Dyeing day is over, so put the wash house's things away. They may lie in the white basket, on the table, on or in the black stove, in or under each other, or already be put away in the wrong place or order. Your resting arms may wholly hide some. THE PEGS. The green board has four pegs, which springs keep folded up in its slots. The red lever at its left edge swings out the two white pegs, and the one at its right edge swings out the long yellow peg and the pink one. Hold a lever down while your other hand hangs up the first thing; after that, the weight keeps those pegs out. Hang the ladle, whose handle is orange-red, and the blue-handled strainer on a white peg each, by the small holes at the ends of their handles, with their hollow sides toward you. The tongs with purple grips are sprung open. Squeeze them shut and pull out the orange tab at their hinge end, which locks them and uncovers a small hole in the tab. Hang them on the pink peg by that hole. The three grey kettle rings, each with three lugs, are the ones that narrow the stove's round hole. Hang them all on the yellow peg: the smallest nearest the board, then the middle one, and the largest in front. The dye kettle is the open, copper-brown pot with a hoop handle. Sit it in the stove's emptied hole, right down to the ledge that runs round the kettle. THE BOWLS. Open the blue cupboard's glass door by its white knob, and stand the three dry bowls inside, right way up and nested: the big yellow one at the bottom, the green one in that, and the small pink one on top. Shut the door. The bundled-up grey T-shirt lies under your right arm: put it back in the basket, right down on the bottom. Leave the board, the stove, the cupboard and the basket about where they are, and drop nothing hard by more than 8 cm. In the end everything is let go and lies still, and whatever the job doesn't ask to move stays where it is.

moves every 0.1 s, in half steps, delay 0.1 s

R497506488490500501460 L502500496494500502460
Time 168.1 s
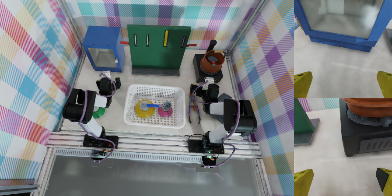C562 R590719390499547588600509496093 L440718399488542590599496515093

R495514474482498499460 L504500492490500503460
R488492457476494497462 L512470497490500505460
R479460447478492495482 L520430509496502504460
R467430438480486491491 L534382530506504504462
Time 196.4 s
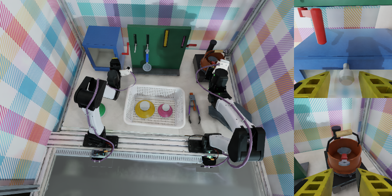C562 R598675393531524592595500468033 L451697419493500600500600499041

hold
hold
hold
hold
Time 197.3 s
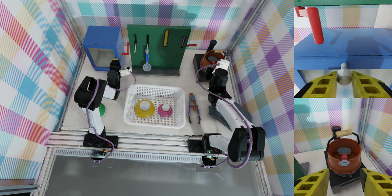C562 R598675393531524592595500468045 L451698419493501600499600499020

L502498498
L502496496502502498500
R500500500500500500500 L499496484502504498506
R500498500 L497494472502506498500
R500498506502500500500 L494494452502510498500
R503500510504500500500 L489494434502512500500
R503512520 L480494419502514500500
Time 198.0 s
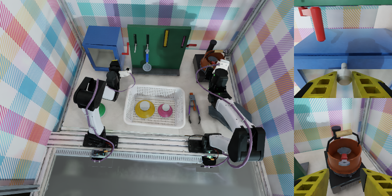C562 R598675393531524592595500468045 L450698415496501600500600499020

R505526528506500500500 L473494411502516500500
R508544534500502500500 L467496408500516500500
R512552533 L461498408500518500500
R512546529496500498500 L455500412500518500500
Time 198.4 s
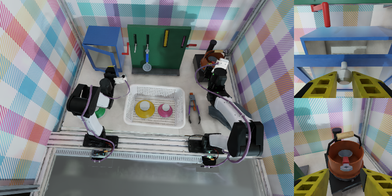C562 R599677397532522592595501468045 L445698404502501600500600499020

R513538527 L452500416500520500500
R511530527 L448500423500520500500
R512524529498500500500 L444500425500520500500
R509518526 L437500433500518500500
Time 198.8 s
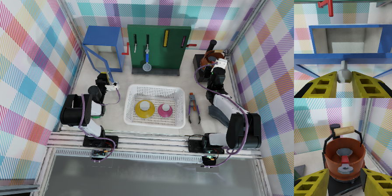C562 R600681400532524592594500467045 L436698393512501599499600499020

R509510524498500500500 L431498437500516500500
R507504518 L425498446500512500500
R505506514 L417496452500508500500
R505512510 L410498463
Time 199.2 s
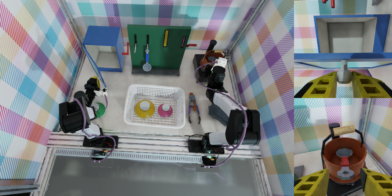C562 R601682402532524591594500467045 L423698385520501598499600499020

R505514510 L406498473500506500500
R505514510 L415498486500508500500
R505514510 L414498494
R502510508 L424498500
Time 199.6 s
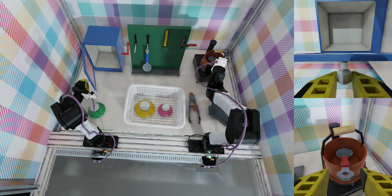C562 R601683403532525591594500467045 L408698381523501597500600499020

R500500504 L428498504500494500500
R500496502 L438498505500490500500
R500494502 L444498507500486500500
L458498506500484500500
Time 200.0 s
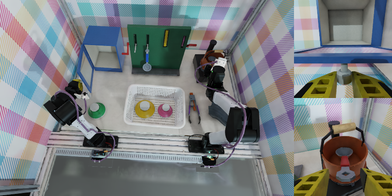C562 R602684403532525591594500467045 L400697381526500596500600500020

L466498506500484500500
L470498506500484500500
L470498506500484500500
L470498506500484500500
L470498506500484500500
L470498506500484500500
L472498505500484500500
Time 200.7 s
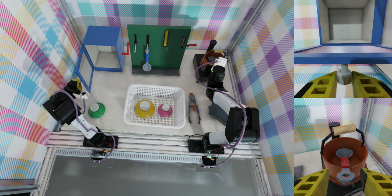C562 R602683404532525591594500467045 L398697381526500597500600500020

L476498505500486500500
L484498503500490500500
L492498502
hold
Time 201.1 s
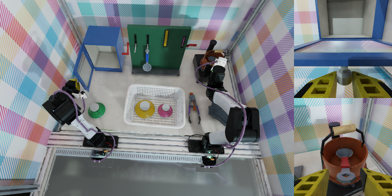C562 R602683404532525591594500467045 L395698381520501598500600499020

hold
hold
L504498500
L506498500
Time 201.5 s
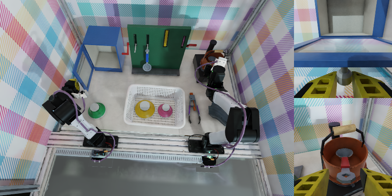C562 R602683404532525591594500467045 L394698381518501598500600499020

L508500500
L508498500
L510498499
L510500499500506500500
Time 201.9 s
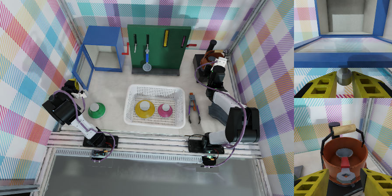C562 R602683404532525591594500467045 L394698381517501599500600499020

L510500499500506500500
R500502500500500500460 L512500499500506500514
R500502500500500500460 L512500499500506500512
R500502500500500500476 L514502497500508500507
R500502500500500500477 L518504495498508498500
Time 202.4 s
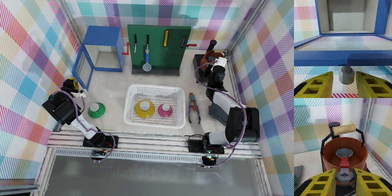C562 R602683404532525591594500467024 L393697382516500599499600500032

R500504500500500500477 L519504487498510500500
R500504500500500500477 L521504481498512500500
R500504498498500498490 L520506457498514496500
R500506498 L517508435496514494500
R500502494494500498490 L522506417493514484500
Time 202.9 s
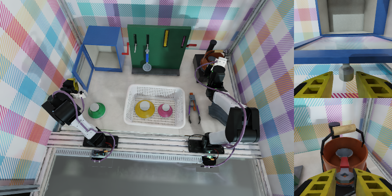C562 R602683404532525591594499467024 L392697379517500598499600500032

R499498490490500499490 L534500412491516476500
R497484486488498497490 L565488433486520463500
R495474480486498497490 L588484453481522449500
R495462474488498497490 L615482476477526439500
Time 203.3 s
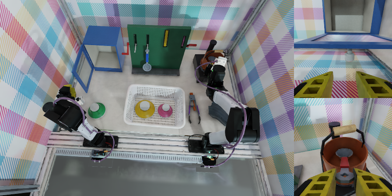C562 R602682403532527591594497467024 L395692367519501598504600498032

R493452472490498497490 L628490488472528431500
R493444474492498496490 L640504493466530426500
R491438474492500496490 L640514493460526424500
R492438470492500496490 L640522493454524424500
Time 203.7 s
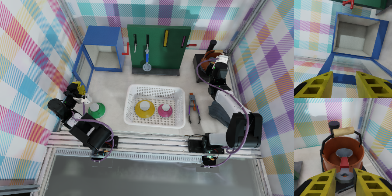C562 R602678401532532589595495468024 L414684367533501594519598492032

R492440466490502497490 L636526493448520425500
R492442462488504497490 L630526495444516429500
R492442460486506495490 L624520498441514435500
R494444456486508495490 L622504502443512445500
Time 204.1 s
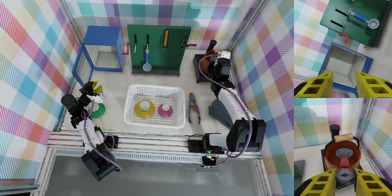C562 R601671399532536588595492469024 L440680365552504585539588472032

R498444454486508495490 L618486504446510453500
R500446452484510495490 L620472504452510460500
R501444450484510495490 L618462502458508466500
R499444448484510495490 L614464502463508472500
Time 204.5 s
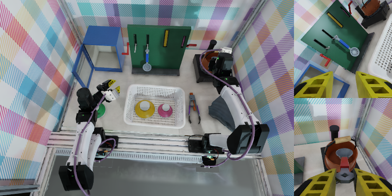C562 R599664396534541584594488468024 L465676362568510572546571446032

R501446448484512495490 L608468503467508478500
R501448450486512497490 L578476502475504485500
R502450454488512497490 L552478501485502489500
R500460466494510498490 L522482503494498492500
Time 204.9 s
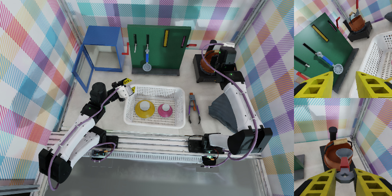C562 R598655393537545581593484467024 L484672359578515561544557431032

R499470476496508498490 L510484501498498494500
R501486482496508500490 L506484502
R503492484498506500490 L504482502
R503494486498506500490 L504482502
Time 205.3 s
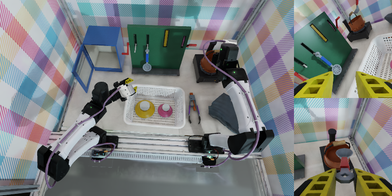C562 R598651391538546580593483466024 L486672360577516562545556430032

R503494486498506500490 L504482500
R503494486500506500490 L504484500
R503492486500506500490 L504486500
R501490490 L504492500
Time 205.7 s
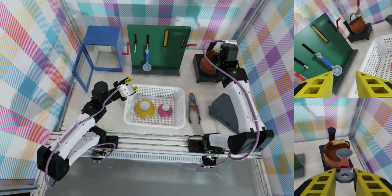C562 R598651390538547579592483466024 L486671360577515562546555430032

R502490492 L502494500
R502490494
R502494494 L500496500
R500496496
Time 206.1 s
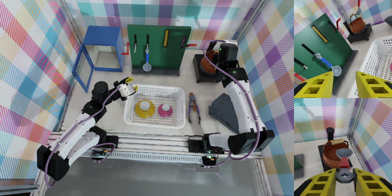C562 R598651389540547579592483464024 L486670360577514562546554430032

R500494498 L500496500
R500494498 L500496500
R500494498 L500496500
R500494498
R500494498
R500494498
R500496498
hold
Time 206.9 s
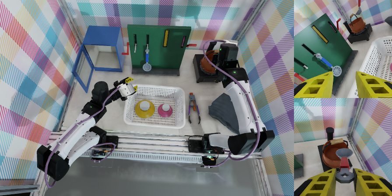C562 R598650389540547579592483464024 L486670360577514562546554430032

hold
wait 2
R496496500498498498490 L500500500500500500506
R494490496494496498490 L500502500500500500506
R488464495494490496490
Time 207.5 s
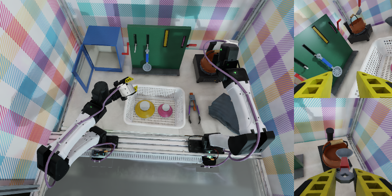C562 R598649389540546579592483464024 L486670360577514562546555430036

R482446493492486494490
R472434491490480493490
R464436494486474491490
R455444488481468487490
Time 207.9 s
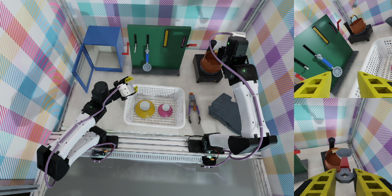C562 R597633386537541583593484466024 L486670360577513562546555430037

R449450485477462483490
R435450473475450477490
R422448466475442473490
R404464465474430465490
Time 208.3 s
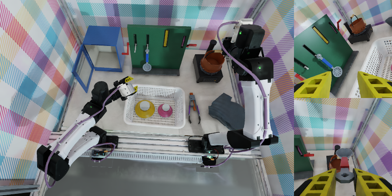C562 R589611380524537590596476484024 L486670360577513562546555430037

R388482468474420461490
R377526484470414455490
R368556499467412452490
R362592511461410450490
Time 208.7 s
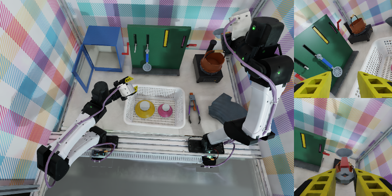C562 R577602374500536593591462515024 L486670360577513562546555430037

R357604515463410450490
R358610509466408454490
R360610499468408456490
R361606491474406461490
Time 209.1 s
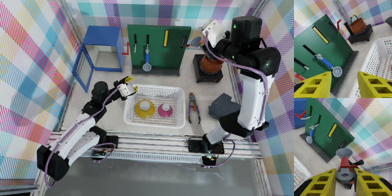C562 R558612374473551582566448554024 L486670360577513562546555430037

R359602483476404463490
R358590473484402471490
R356580467489400475490
R360556467503402484490
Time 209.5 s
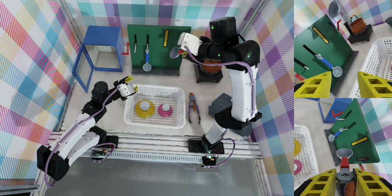C562 R538622372452562561527444578024 L486670360577513562546555430037

R362536467512404491490
R369526475518414499490
R369520487524422507490
R378548500516434505490
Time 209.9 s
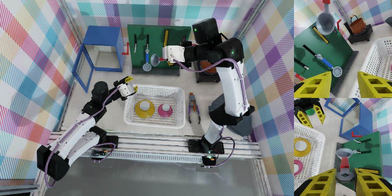C562 R519626365432562539486437576024 L486670360577513562546555430037

R386576508508442502490
R402598507500450500490
R412614502496456500490
R426626496492462498490
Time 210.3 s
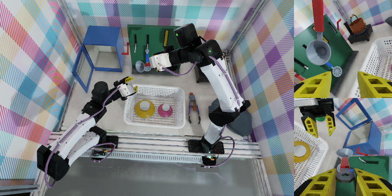C562 R507638367428564525469437571024 L486670360577514562546555430037

R439618487490466499490
R459580480492474502490
R473556477490480505490
R481532479492484506490
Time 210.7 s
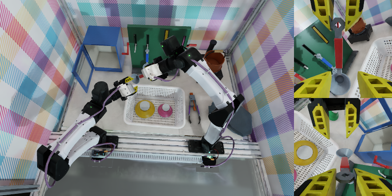C562 R500658367430570513457444571024 L486670360577514562546555430037

R487516479494486506490
R489504479494488508490
R489504479494488506490
R491506476492488506490
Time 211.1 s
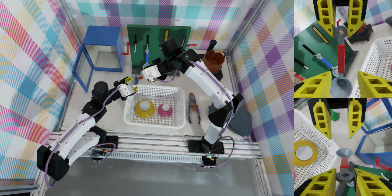C562 R499659367430570513457444570024 L486670360577514562546555430037

R491508478492488504490
R493508480492490504490
R495504486494494504490
R497504490
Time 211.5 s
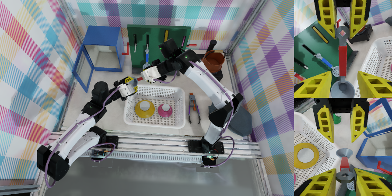C562 R499660365428569508455445570024 L486670360577514562546555430037

R498500496
R498496500
hold
hold
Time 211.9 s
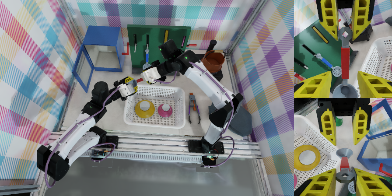C562 R498661364427568506454445570024 L486670360577514562546555430037

hold
L505498510502500500500
L511496517504498498500
L523502529
L532506536
L534508536
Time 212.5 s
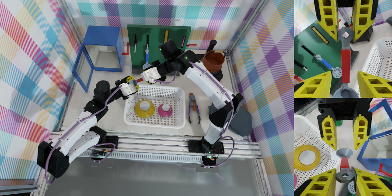C562 R498661364427568506454445570024 L489671362578514562546555430037

L530502533502498498500
L523496523502498498500
L517486515504500498500
L511478511
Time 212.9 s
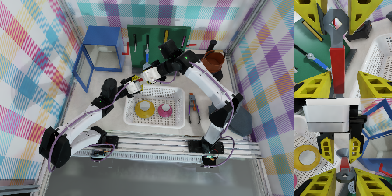C562 R498661364427568506454445570024 L494677366577518561544554428037

L507476510
L504472508506498496500
L504472508506498496500
L504472506504500496500
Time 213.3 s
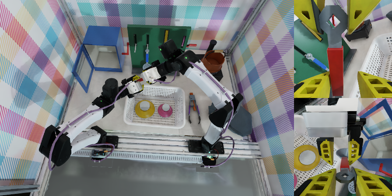C562 R498661364427568506454445570024 L494678367577518561544554428037

L502474506
L502474506
L502480504
L500492502
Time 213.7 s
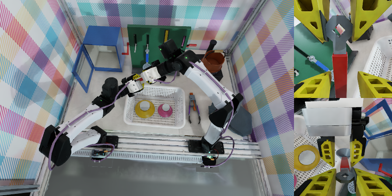C562 R498660364427568506454445570024 L494675367577516561545555429037

hold
hold
L500502500500500500462
L500502500500500500462
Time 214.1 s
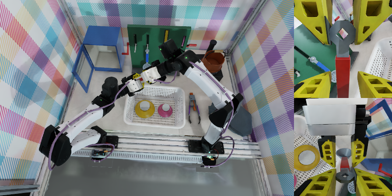C562 R498660364427568506454445570024 L495674368577515562545554430027

L502504500500500500485
L500502500500500500485
L500502500500500500485
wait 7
R500500500500500498522 L500504500
R500500500500500498522
R500502500500500498519
